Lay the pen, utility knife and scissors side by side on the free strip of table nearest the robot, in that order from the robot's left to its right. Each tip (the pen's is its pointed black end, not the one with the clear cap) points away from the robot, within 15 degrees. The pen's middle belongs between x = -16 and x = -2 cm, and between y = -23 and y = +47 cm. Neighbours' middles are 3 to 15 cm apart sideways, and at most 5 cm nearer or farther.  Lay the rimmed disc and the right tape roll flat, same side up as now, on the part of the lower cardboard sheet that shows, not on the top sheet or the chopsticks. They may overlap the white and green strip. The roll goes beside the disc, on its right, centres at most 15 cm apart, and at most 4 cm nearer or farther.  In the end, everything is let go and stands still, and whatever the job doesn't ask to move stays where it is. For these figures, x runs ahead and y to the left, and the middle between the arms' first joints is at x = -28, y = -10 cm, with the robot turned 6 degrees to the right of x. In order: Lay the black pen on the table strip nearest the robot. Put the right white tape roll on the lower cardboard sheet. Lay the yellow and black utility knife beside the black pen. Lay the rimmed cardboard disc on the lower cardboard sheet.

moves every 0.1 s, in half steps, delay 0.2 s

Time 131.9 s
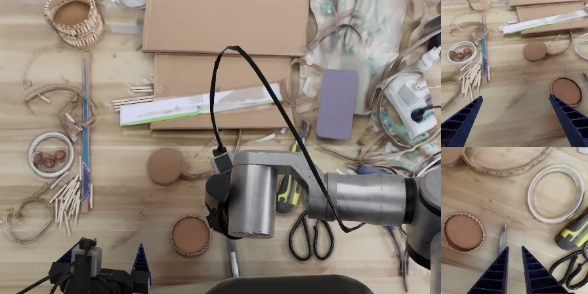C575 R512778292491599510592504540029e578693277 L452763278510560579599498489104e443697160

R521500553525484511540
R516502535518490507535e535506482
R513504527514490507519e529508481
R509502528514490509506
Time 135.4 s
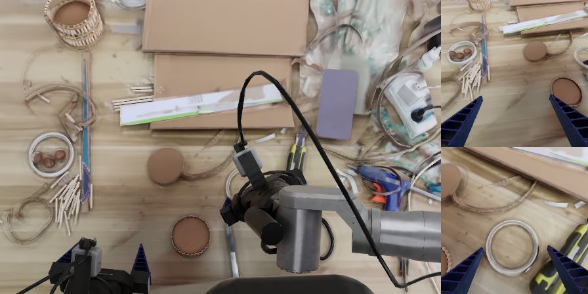C575 R516783307476586544588500547102e592700266 L452763278510560579599498489104e443697160

R496512496
R496508496
R496506498
R496506500
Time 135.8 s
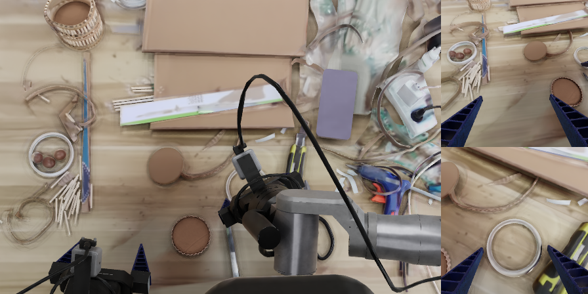C575 R516785307476586545589500546102e591701265 L452763278510560579599498489104e443697160

R496508498
R496508498
R496508498
R498508498
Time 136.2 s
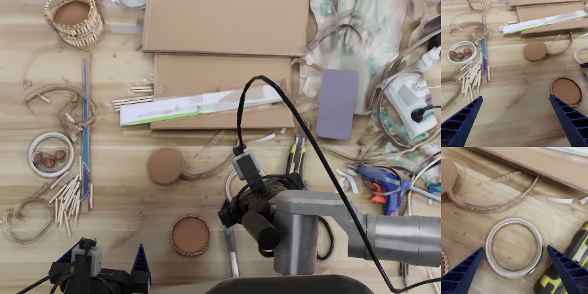C575 R516786307476586545589500546102e591702265 L452763278510560579599498489104e443697160

R496508498
R500500500
R500500500
hold
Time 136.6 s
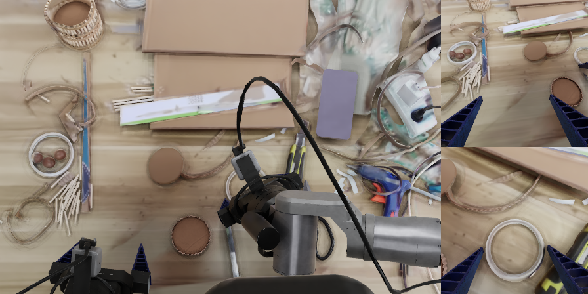C575 R516787307476586545588500547102e591702265 L452763278510560579599498489104e443697160

R500498500
hold
hold
R500498500502500500460
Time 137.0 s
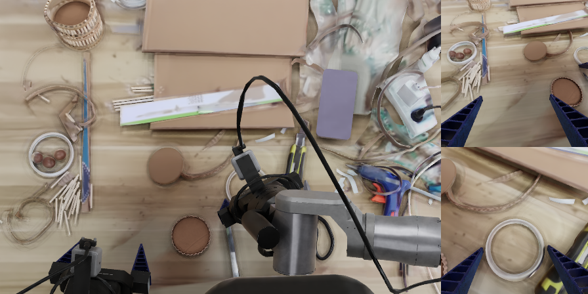C575 R516787307476586545589500546102e591702265 L452763278510560579599498489104e443697160

R500498500502500500460
R500500498500500500460
R500500498500500500460
R500500498500500500460
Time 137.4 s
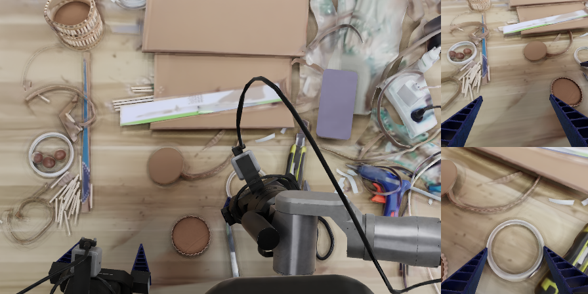C575 R516786307476586545588500547086e591702265 L452763278510560579599498489104e443697160

R500500500500500500460
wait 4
R500478502
R500456506
R492438530
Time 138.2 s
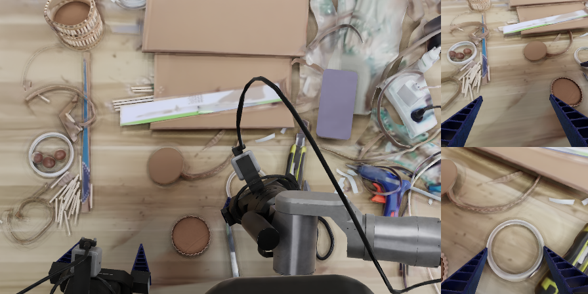C575 R516786307476586545589500547086e591702266 L452763278510560579599498489104e443697160

R492434546502502500490
R493450564
R492470572502502502490
R495488548
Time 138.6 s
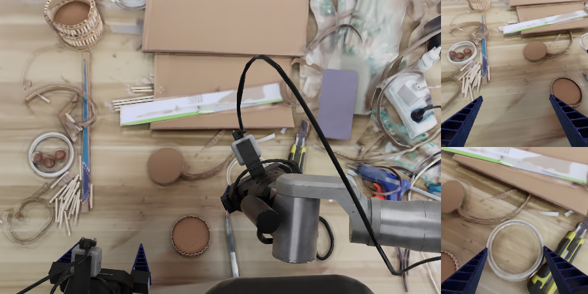C575 R516776311477586545589500545086e591697269 L452763278510560579599498489104e443697160

R492494548500502500490e480504507
R489498558498502500490e471504511
R494496546
R493496548
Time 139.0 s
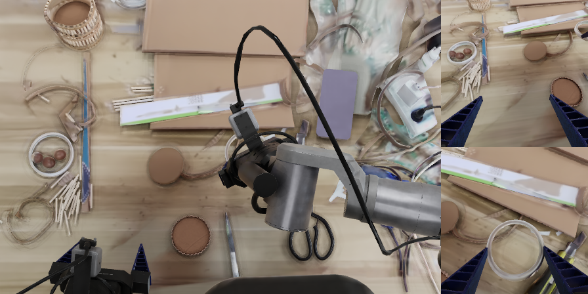C575 R515773324478586545589500545086e588695273 L452763278510560579599498489104e443697160

R489498561500502500490
R495494550
R494496546
R491500560500502502490
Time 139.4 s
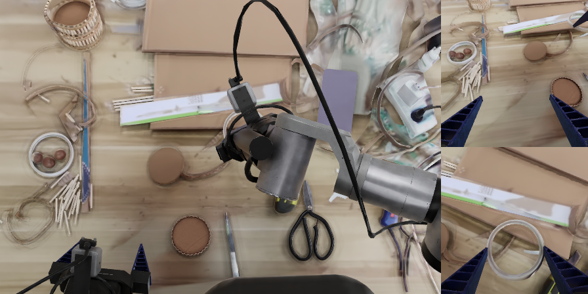C575 R514773334479586546591500542086e583694276 L452763278510560579599498489104e443697160

R493494548
R495496548
R489498558
R493494548502504500490
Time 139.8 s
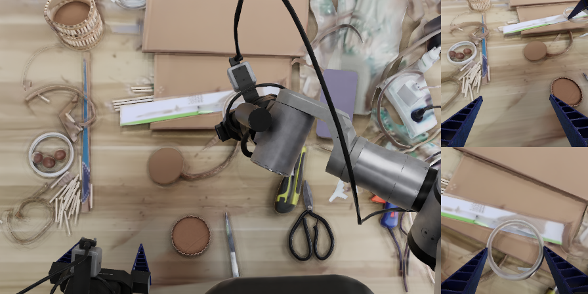C575 R513773344479586546591500541086e578692278 L452763278510560579599498489104e443697160

R496502538
R492506538
R496504536
R496502530500502500490
